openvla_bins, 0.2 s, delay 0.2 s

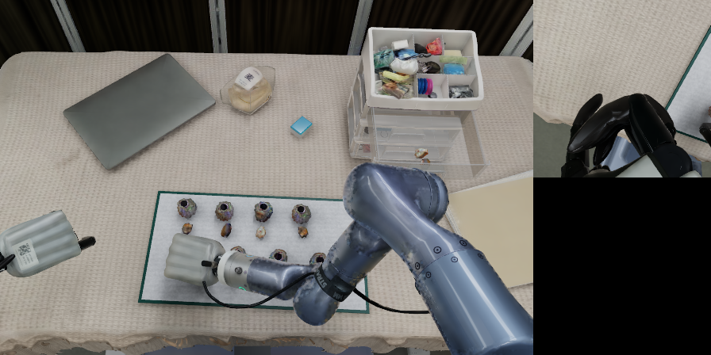R -134 187 864, -4 58 82, -98 -17 7, 13, tips -14 99 107, -30 118 132, -30 80 81, -46 82 72, -61 84 62. L -355 120 798, -5 37 93, 94 -29 17, 52, tips 24 92 119, 42 137 132, 35 83 75, 52 79 71, 66 78 58. Camera 871, 1 -49 -87

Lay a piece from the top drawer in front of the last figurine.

128 128 128 128 128 128 98 126 125 133 128 134 130 128 128 128 128 128 128 128 128 128 128 128 128 128 128 128 154 128 128 128 128 128 128 128 128 128 128 128 128 128 128 128
